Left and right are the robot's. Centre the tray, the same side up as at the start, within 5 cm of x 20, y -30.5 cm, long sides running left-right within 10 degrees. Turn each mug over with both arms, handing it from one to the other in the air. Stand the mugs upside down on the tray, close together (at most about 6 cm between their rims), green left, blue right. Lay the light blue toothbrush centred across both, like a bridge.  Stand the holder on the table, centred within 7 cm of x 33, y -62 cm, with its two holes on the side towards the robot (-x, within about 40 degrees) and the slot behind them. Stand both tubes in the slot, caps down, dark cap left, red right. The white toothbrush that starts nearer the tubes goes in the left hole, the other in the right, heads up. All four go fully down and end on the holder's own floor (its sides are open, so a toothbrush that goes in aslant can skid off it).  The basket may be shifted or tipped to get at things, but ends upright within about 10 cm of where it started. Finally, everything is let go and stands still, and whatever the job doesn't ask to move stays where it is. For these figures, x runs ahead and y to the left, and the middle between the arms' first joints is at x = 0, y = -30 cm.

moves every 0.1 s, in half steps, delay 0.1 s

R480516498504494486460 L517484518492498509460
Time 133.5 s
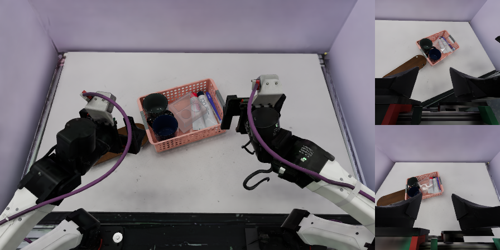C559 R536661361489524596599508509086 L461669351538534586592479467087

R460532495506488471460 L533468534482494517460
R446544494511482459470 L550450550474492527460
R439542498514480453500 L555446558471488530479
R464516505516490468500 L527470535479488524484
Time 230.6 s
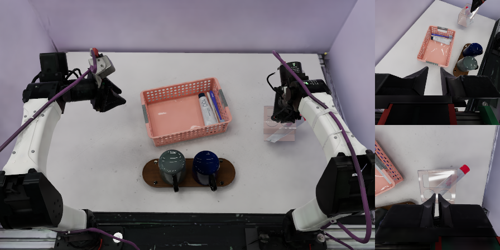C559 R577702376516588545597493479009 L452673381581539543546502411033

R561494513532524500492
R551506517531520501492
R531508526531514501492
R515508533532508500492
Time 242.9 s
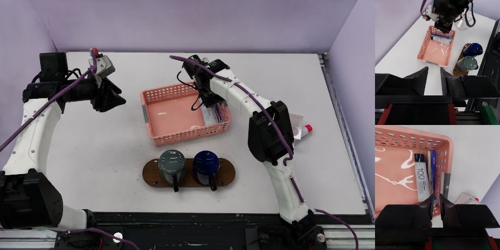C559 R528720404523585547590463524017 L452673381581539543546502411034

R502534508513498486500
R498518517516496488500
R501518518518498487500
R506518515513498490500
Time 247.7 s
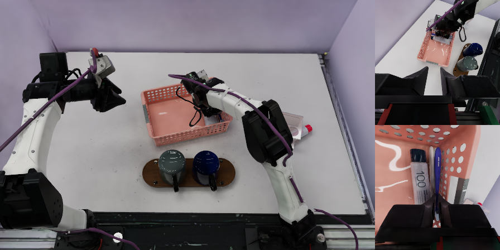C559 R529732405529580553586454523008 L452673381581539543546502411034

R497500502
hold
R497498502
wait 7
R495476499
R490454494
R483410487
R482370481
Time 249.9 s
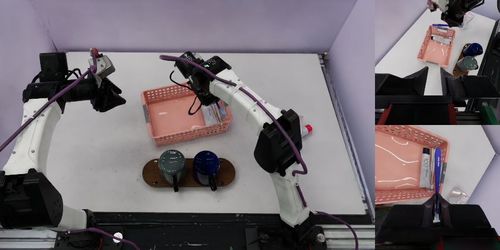C559 R524700391517583553581458541008 L452673381581539543546502411034

R460480435502444508493
R459482438502444508493
R458490436501444509493
R459494434500442507493
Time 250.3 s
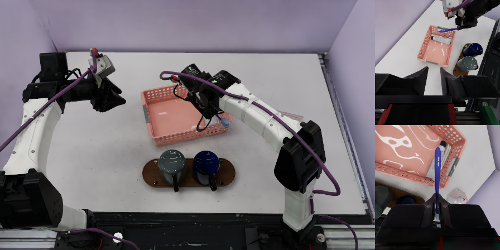C559 R520696379498584554569462561008 L452673381581539543546502411034

R460494431500442507493
R460492431500442507493
R459492429500442507493
R459494429498444508493
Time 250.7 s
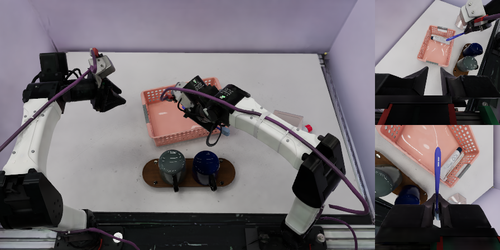C559 R515694367478585548549467581008 L452673381581539543546502411034

R460498426497444506493
R461500425497442506493
R462500423497442506493
R464500422497442506493
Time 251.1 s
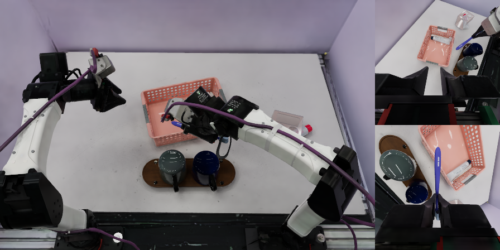C559 R512693357465585540529470591008 L452673381581539543546502411034

R471502445498458504493
R474508451498462504493
R476514454497466502493
R479520456496468500493
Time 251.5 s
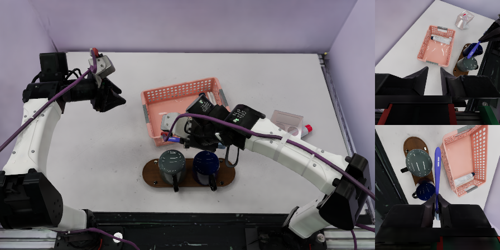C559 R509692349455584531512472595008 L452673381581539543546502411034

R481524467497476502493
R486530480498484501493
R491536489500490500493
R489534493500494500493
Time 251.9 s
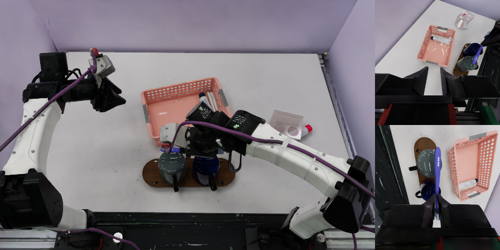C559 R508695345453585525502473596008 L452673381581539543546502411034

R488528495
R486524496502496503493
R488524495
R488524495501494502493
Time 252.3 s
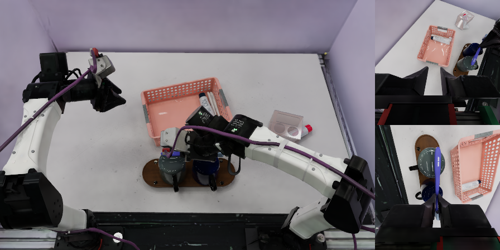C559 R507699344452584524501473596008 L452673381581539543546502411034

R488516495
R489512497
R489510497
R492512498
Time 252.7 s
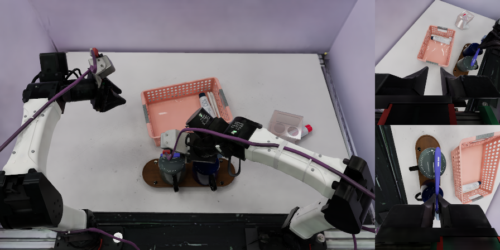C559 R507699345451584524500473596008 L452673381581539543546502411034

R494512497
R494512497
R494512497
R496508498
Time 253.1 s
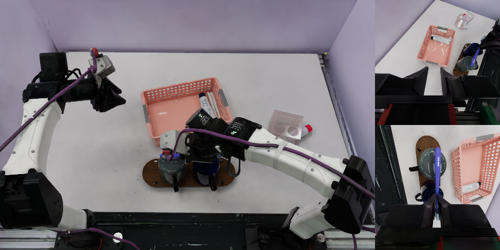C559 R506700344451584524499473596008 L452673381581539543546502411034

R497506499
R500506500
R500506500
R500506500
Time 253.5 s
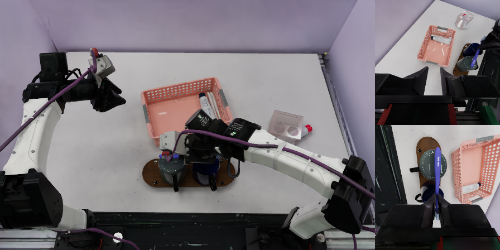C559 R506700344450584524499472596008 L452673381581539543546502411034

R500504500
R500504500
R500504500
R500504500
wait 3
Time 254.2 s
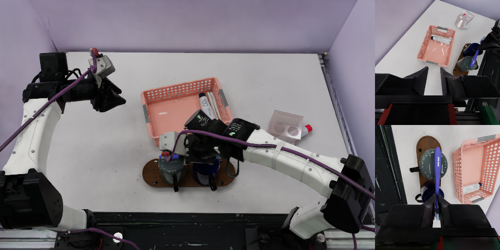C559 R506701344451584523499473596008 L452673381581539543546502411034

hold
R500508500
R500514500
R500520500
R501522502
R499514503
R498514504
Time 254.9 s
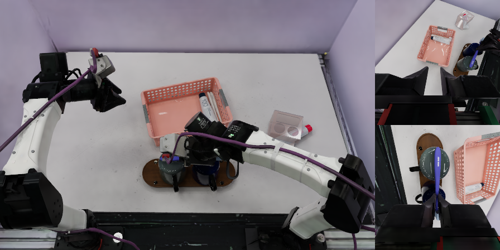C559 R507704344452585523499474596008 L452673381581539543546502411034

R498514504
R498514504
R499510503
R498504504
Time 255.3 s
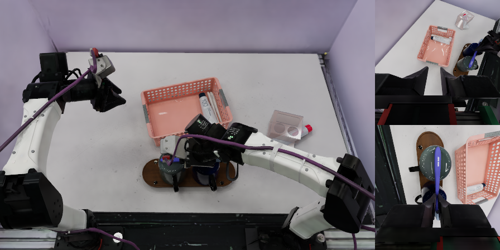C559 R506706344452584523499473596008 L452673381581539543546502411034

R498500504
hold
hold
R501502502499502503535
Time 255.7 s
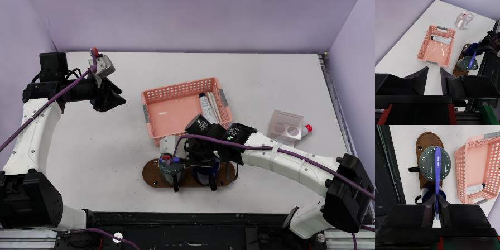C559 R506705344451584523499473596008 L452673381581539543546502411034

R501502502499502503535
R501500502499502503531
hold
hold
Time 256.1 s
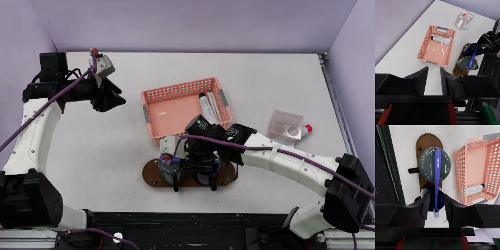C559 R506706344450584523499473596042 L452673381581539543546502411034

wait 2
R503472498
R503446498
R513428502497506499500
R518416508498514501500
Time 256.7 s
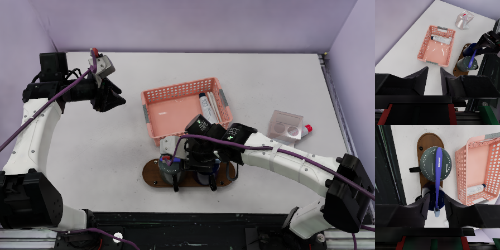C559 R506703344451584522499474596042 L452673381581539543546502411034

R539432515494526501500
R562456519489538502500
R577468525485548502500
R579468528486554504500
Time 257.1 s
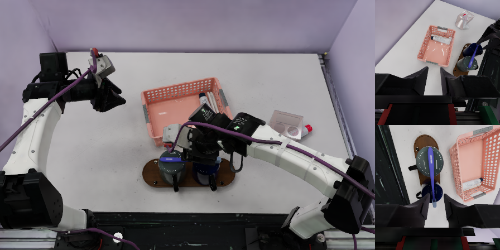C559 R511697346453585525512478597042 L452673381581539543546502411034

R577470525486556504500
R575472526486556504500
R575472526486556504500
R577470529487556505500
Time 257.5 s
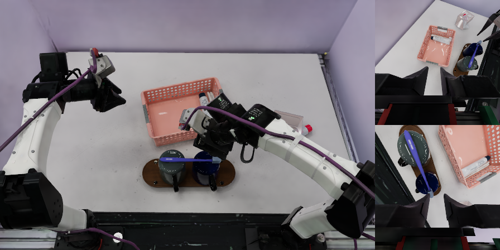C559 R522696350460587529537487592042 L452673381581539543546502411034

R577468529489556504500
R574464529489556504500
R573464527489556504500
R573466527489556504500
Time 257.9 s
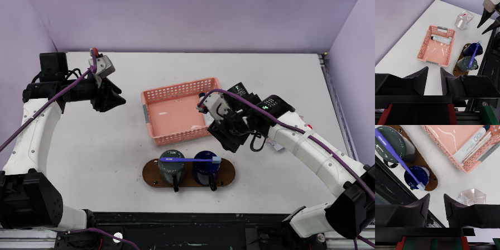C559 R533695355467588532561494579042 L452673381581539543546502411034

R575472526488556503500
R576476523486554504500
R574478524485554502500
R575482526485554502500
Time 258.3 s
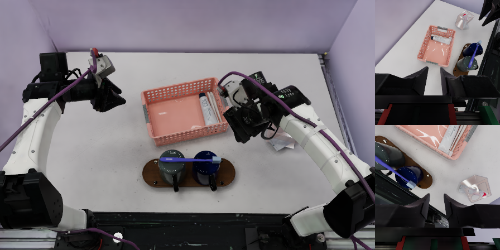C559 R544692359474590535580500560042 L452673381581539543546502411034

R572488525482554501500
R572494525480554502500
R571494523480554502500
R571494523482554501500
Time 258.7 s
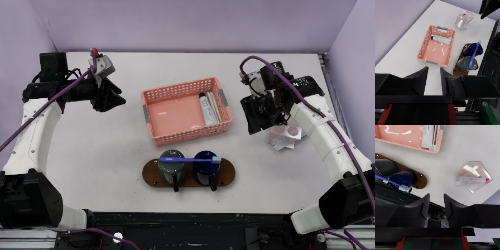C559 R555692363481592534593506536042 L452673381581539543546502411034

R571494523482554501500
R573496522482554501500
R576498523482554501500
R575502521482554501500
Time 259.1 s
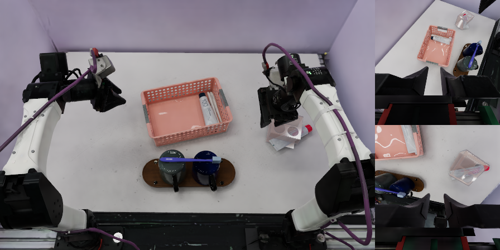C559 R565692367487594531599510510042 L452673381581539543546502411034

R575502521481554499500
R575502521481554499500
R578504522481554499500
R577506520481554499500
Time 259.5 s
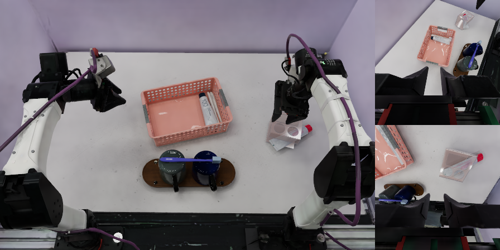C559 R575694372492596526598513484042 L452673381581539543546502411034

R577508518478556499500
R577508518478556499500
R577508518478556499500
R578508515478556499500
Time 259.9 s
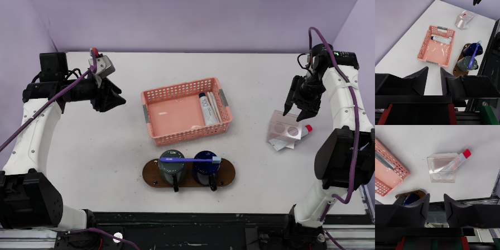C559 R585696376495598519590513458042 L452673381581539543546502411034

R579508512478556499500
R578508510478556499500
R578508510477556500500
R577508509476556498500
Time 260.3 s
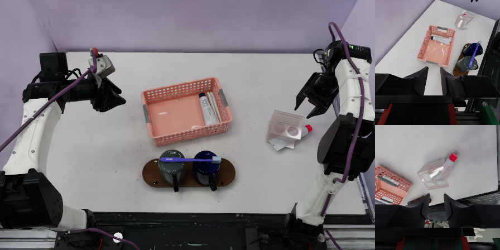C559 R596698381497599513575511435042 L452673381581539543546502411034

R574512508474554499500
R569516504474552499500
R561524497475546501500
R550530490477540500500
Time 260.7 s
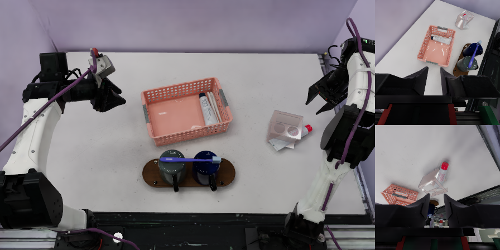C559 R606701387498600507557507418042 L452673381581539543546502411034

R535526484480528498500
R520524483485518497500
R515522487488510495500
R513522486491506496500
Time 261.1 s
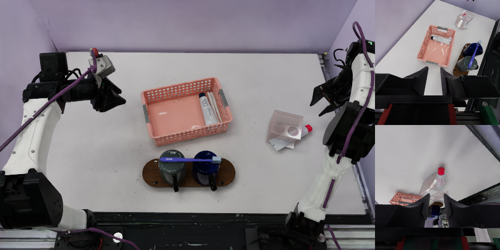C559 R609705387497600502548504412042 L452673381581539543546502411034

R512528484490504494500
R513526486493504495500
R515522489494504494500
R516516491496504493500
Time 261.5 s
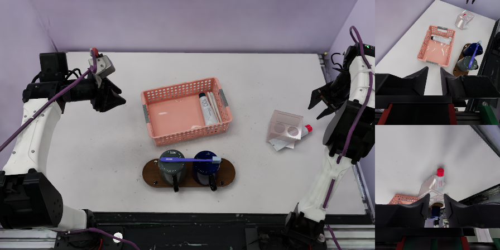C559 R609710386496600500547502412042 L452673381581539543546502411034

R516512491496504493500
R515506489496502493500
R515498487496502493500
R514494485496502493500
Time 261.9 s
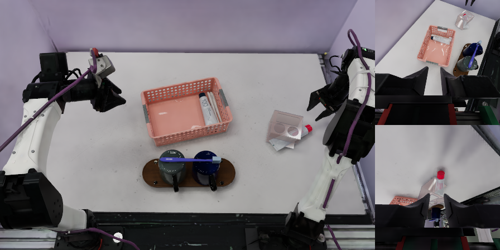C559 R609712387496600500547502412042 L452673381581539543546502411034

R514494485494502494500
R513492483494502494500
R513490483494502494500
R513490486494502494500
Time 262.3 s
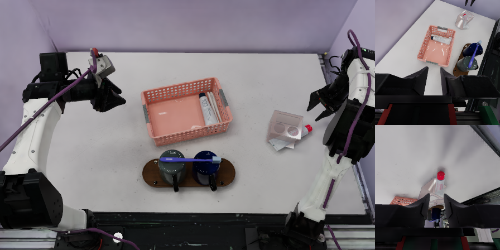C559 R610713387497600500546501411042 L452673381581539543546502411034

R509492488497502495500
R504490491
R500490496
R499490498
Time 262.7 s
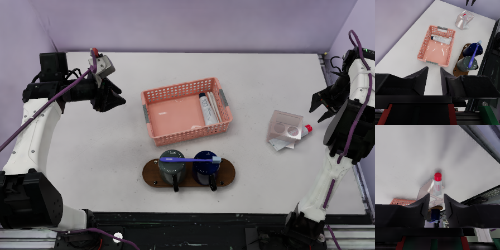C559 R611713385499600498546498411042 L452673381581539543546502411034

R497490499
R498492501
R499492503
R499496503
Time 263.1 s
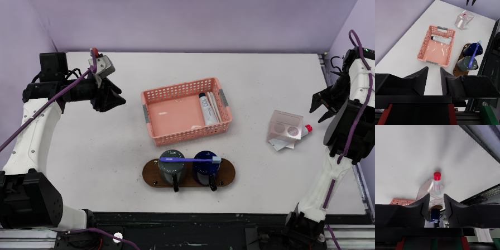C559 R611712385500600498546499411042 L452673381581539543546502411034

hold
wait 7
R498520501
R501538502
R500556500
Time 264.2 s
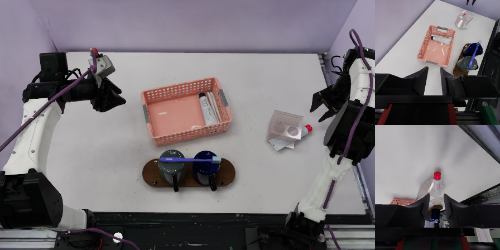C559 R611713385499600498546498411042 L452673381581539543546502411034

R502562503
R505560509
R508558509504502500500
R508542509
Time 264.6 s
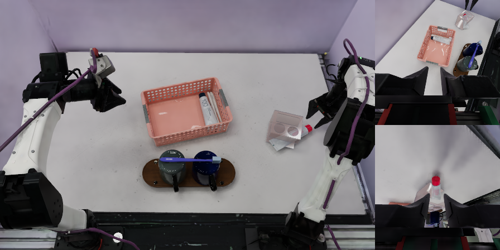C559 R610722384499600496546497411042 L452673381581539543546502411034

R507540508
R504540507
R500536504
R499536503
